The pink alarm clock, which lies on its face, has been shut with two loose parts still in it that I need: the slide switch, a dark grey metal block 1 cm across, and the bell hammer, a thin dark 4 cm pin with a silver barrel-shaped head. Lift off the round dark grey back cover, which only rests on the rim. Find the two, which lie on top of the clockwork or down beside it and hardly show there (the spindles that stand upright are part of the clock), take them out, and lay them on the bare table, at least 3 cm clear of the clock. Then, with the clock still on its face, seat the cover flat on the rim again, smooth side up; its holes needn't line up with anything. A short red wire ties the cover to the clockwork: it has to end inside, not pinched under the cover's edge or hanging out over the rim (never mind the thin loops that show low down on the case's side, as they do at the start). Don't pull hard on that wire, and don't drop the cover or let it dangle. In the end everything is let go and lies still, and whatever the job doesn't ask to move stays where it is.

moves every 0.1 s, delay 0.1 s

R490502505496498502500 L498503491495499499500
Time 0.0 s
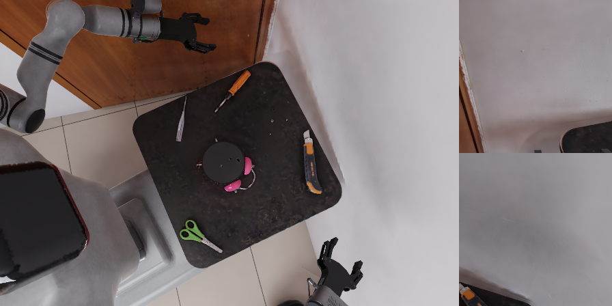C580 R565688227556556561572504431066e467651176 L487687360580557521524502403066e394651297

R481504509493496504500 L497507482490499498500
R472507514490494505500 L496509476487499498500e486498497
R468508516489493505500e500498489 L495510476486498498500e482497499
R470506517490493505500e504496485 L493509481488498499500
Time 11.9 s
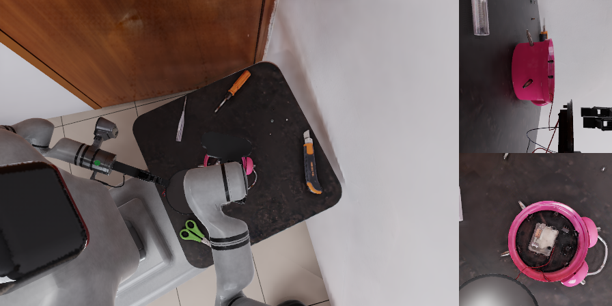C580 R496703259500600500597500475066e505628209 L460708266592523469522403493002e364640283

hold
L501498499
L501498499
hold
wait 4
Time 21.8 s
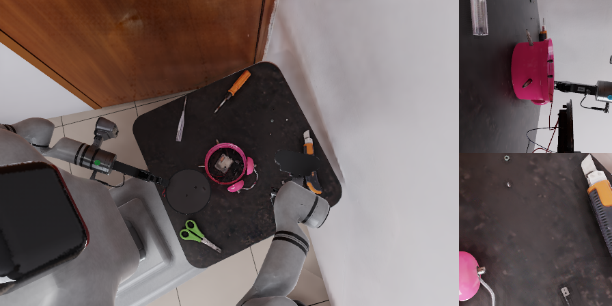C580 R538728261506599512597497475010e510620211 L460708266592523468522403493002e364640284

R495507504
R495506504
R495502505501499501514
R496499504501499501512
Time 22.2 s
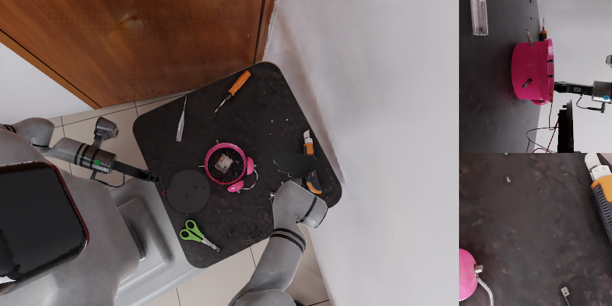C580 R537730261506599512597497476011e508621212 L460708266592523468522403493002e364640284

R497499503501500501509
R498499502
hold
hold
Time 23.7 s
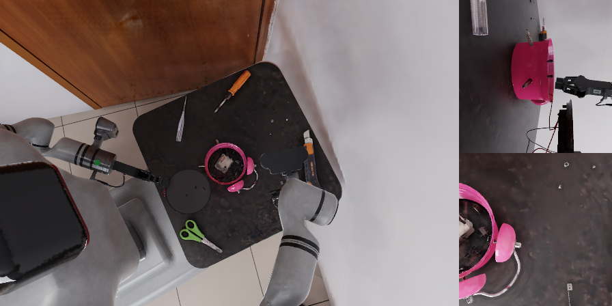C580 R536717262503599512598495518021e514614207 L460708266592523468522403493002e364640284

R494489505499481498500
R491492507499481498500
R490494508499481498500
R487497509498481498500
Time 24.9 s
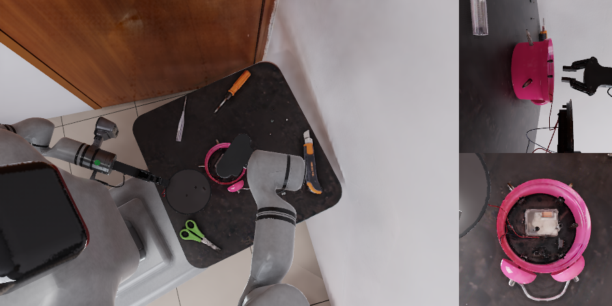C580 R520713274503600509551491585021e511612217 L460708266592523468522403493002e364640284

R481502513499480499500
R479502513499481499500
R478502512498481499500
R486502508499489499500
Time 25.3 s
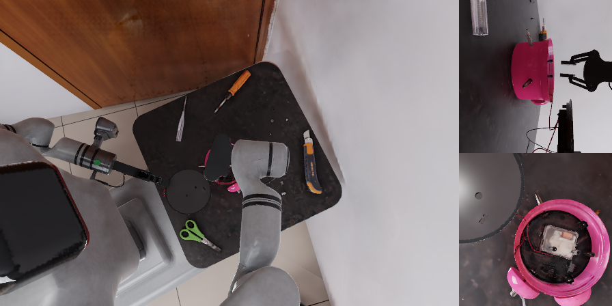C580 R514713278502600508526492596021e508612222 L460708266592523468522403493002e364640284

R487502507499490499500
R488502507499487499500
R486501508499487499500
R490501505499493500500
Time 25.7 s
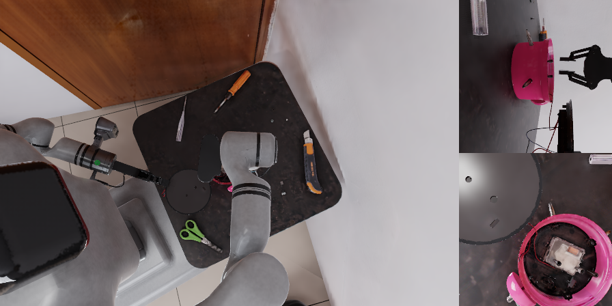C580 R510713281503600507512492599021e505612225 L460708266592523468522403493002e364640284

R491502504499494500500
R491502504500493499500
R489501505500492500500
R491501505499492500500
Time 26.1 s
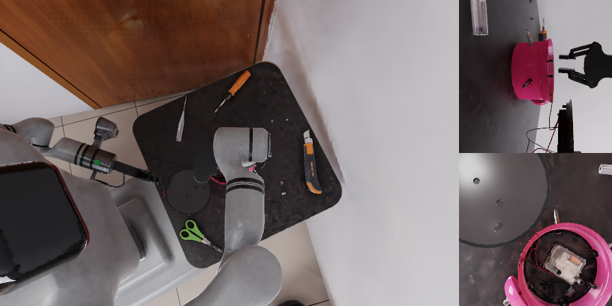C580 R508714282503600507503493600021e504612227 L460708266592523468522403493002e364640284

R491501505499493499500
R490501505500494500500
R494502502500496500500
R496502501
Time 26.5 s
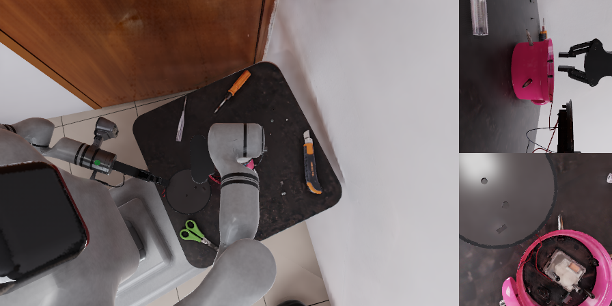C580 R506714284503600507496493600021e502612229 L460708266592523468522403493002e364640284

R496501501
R497501501
R497501501
R497501501
R498501500
hold
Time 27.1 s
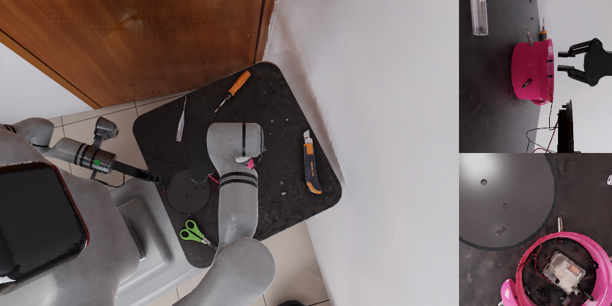C580 R506714284503600507496494600021e502612229 L460708266592523468522403493002e364640284

hold
R499503500
R497506500
R497506499
R498506499
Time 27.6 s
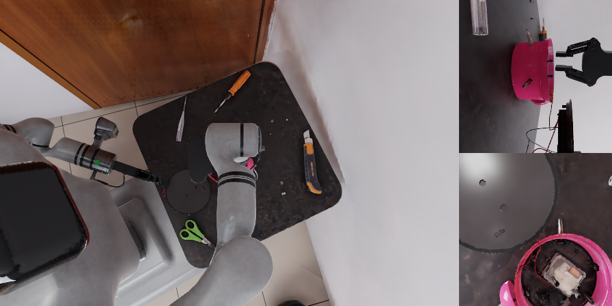C580 R505715284503600507495493600021e501613229 L460708266592523468522403493002e364640284

R499507499
R498507498
R497507498
R498507499
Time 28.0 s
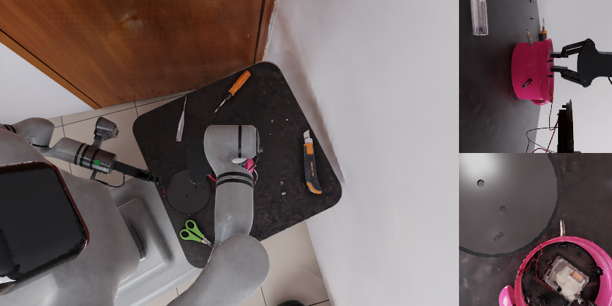C580 R504718284503600507495493600021e500614229 L460708266592523468522403493002e364640284

R498506499
R499506499
R499507500
R499507500
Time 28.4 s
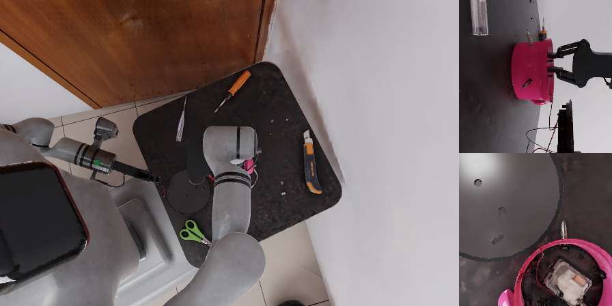C580 R504720284503600507495494600021e499615230 L460708266592523468522403493002e364640284

R498507500
R498507500
R498506500e497498503
R499506499e498498503
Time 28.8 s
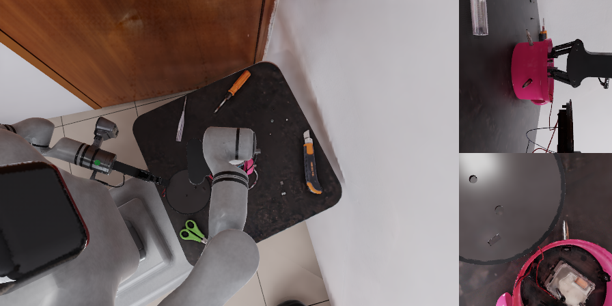C580 R503723283503600506495494600021e497616231 L460708266592523468522403493002e364640284

R501505500
R501505499
R500505499
R499505499
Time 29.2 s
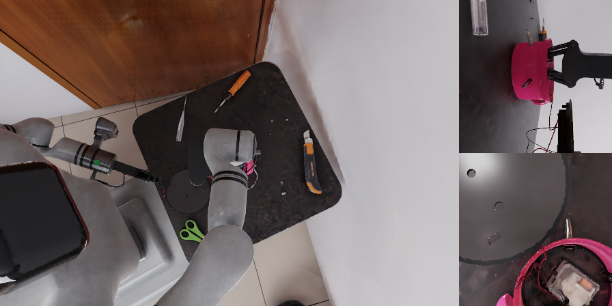C580 R504725284503600507495494600021e496617231 L460708266592523468522403493002e364640284

R498504500
R498504500
R499504500
R499504501
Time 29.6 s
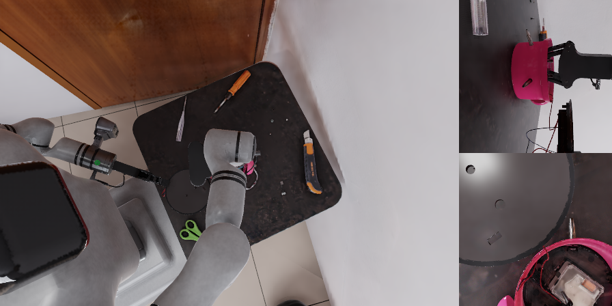C580 R504726283503600506495494600021e495617232 L460708266592523468522403493002e364640284

R500500500
hold
R500499500
hold
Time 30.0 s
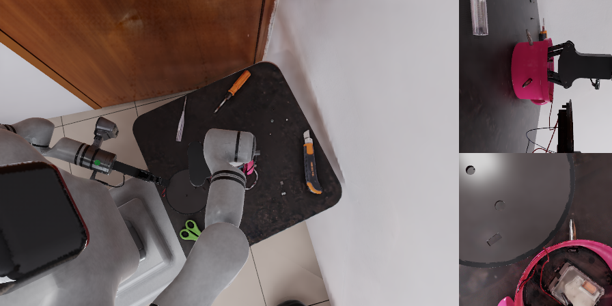C580 R503726283503600506494494600020e495618232 L460708266592523468522403493002e364640284

R502501499500501500494
R503502499499501500494
R502502499
hold
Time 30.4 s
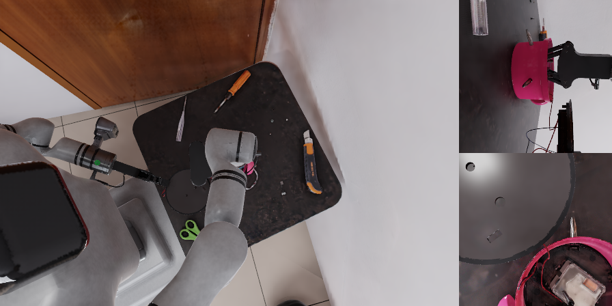C580 R504726283503600506495494600014e495618232 L460708266592523468522403493002e364640284

R499501500501500500486
R499501500501500500486
R500501500500501501488
R500501500500501501488
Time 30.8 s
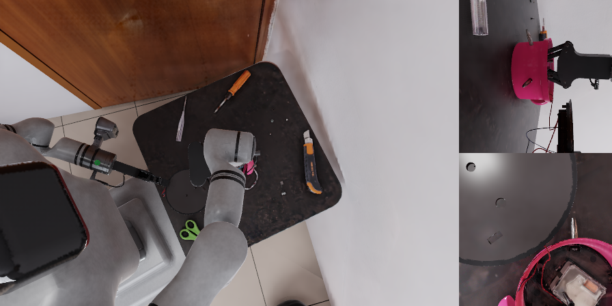C580 R504726283503600506495494600012e494618232 L460708266592523468522403493002e364640284

R499500500500500500488
hold
hold
hold
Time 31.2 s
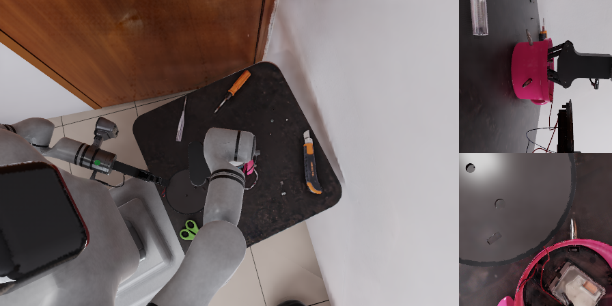C580 R504726283503600506494494600012e495617232 L460708266592523468522403493002e364640284

hold
R501492500
R500483501
R506472499
R510465498
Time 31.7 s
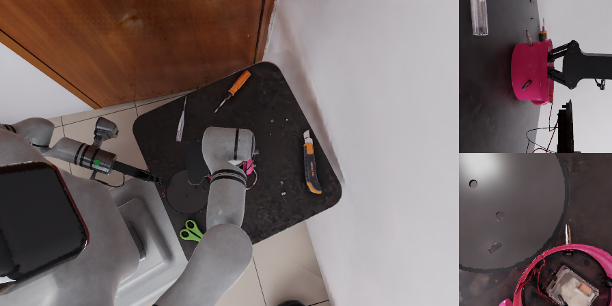C580 R502722283501600506495494600012e498615231 L460708266592523468522403493002e364640284

R513473484500502499490
R513483472500504499490
R513492472500504499490
R512496472500504498490
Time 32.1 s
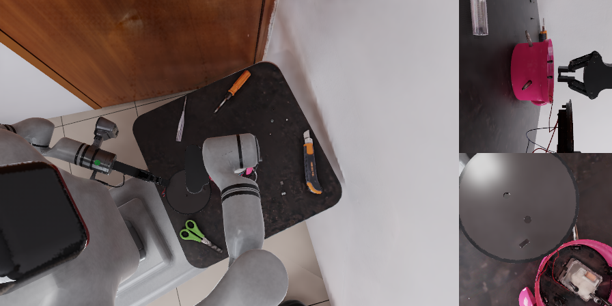C580 R503714277502600506497494600012e508610223 L460708266592523468522403493002e364640284

R510498467500505499490
R511499462500505499490
R511499477500504499490
R510499476500503499490
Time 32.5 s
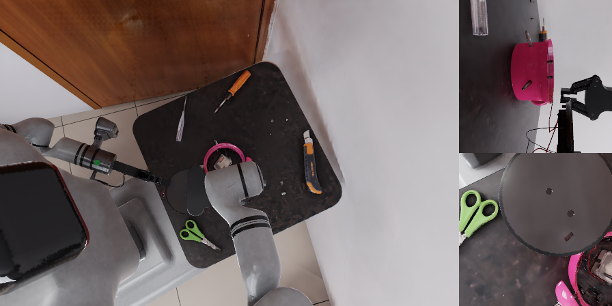C580 R506713264503600505504494600012e515608212 L460708266592523468522403493002e364640284

R509499470500504499490
R511500460499506499490
R509499476500504499490e507502475
R509505477500504499490e504507475
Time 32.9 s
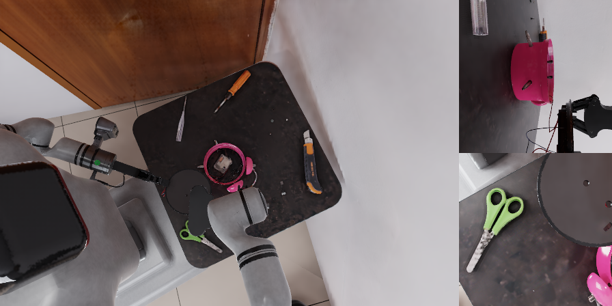C580 R507713252503600505509495599012e519608202 L460708266592523468522403493002e364640284

R508510472501506500490
R508512468500506500490
R507518481500505499490
R504522493500504499490
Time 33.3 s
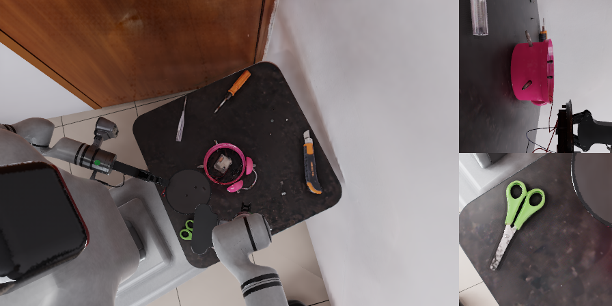C580 R509717244503600506515494599012e519611194 L460708266592523468522403493002e364640284

R500522497500503500490
R498518499500503501490e492519497
R499512499e493516497
R498510500
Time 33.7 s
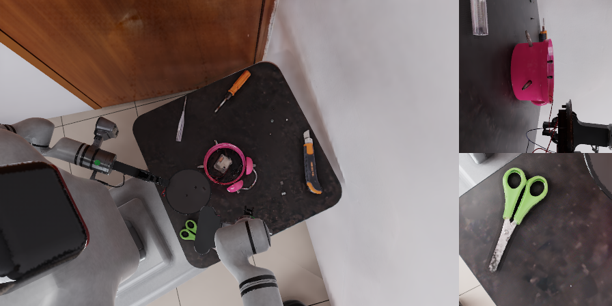C580 R510726242504600505520494598012e517616193 L460708266592523468522403493002e364640284

R499509501
R500509501500501500490
R499508500
R499505500
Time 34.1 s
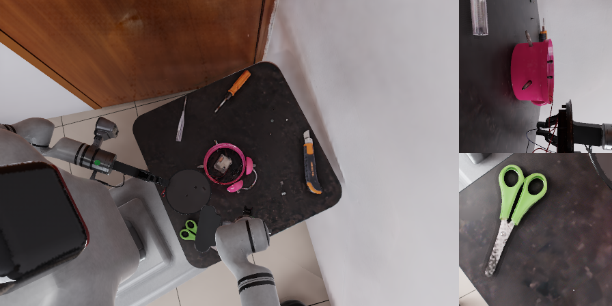C580 R510729242504600505521494598012e515619193 L460708266592523468522403493002e364640284

R499505500
R500507500e495509498
R500506499e495509497
R499502500500501500514
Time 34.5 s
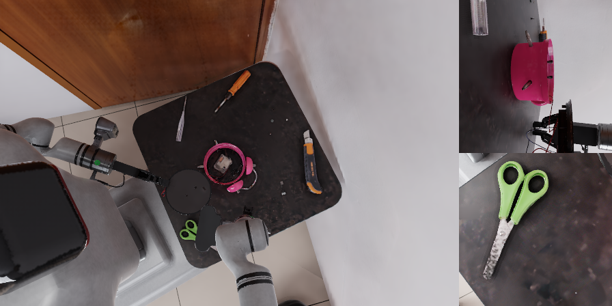C580 R510731242504600505520494598012e514621193 L460708266592523468522403493002e364640284

R500499500500501500511
R500498501500500500508
hold
hold
